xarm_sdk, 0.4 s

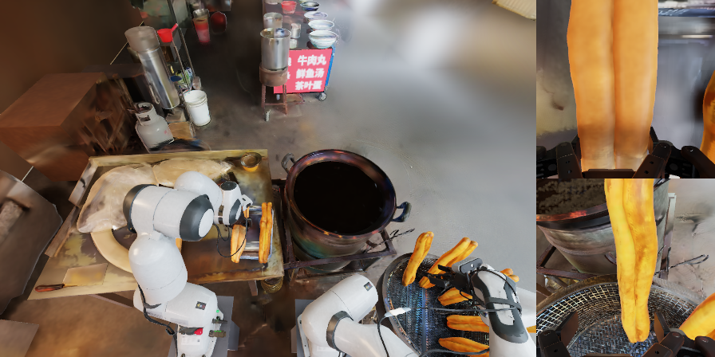R 203 -746 129, 56 33 -76, 37 -92 -13, 89. L 398 131 56, -9 -6 -99, -1 -100 6, 71. Camera -120 -38 1156, 62 2 -78, 4 -100 0
right.set_servo_cartesian([203.1, -746.4, 129.2, -170.6, -39.6, 15.6])
right.set_gripper_position(846)
left.set_servo_cartesian([397.7, 130.8, 55.9, 176.7, 5.2, -0.9])
left.set_gripper_position(670)

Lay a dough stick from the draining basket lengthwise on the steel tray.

right.set_servo_cartesian([209.4, -768.0, 129.7, -175.0, -43.0, 17.2])
right.set_gripper_position(850)
left.set_servo_cartesian([397.9, 130.9, 55.9, 176.7, 5.2, -0.8])
left.set_gripper_position(667)
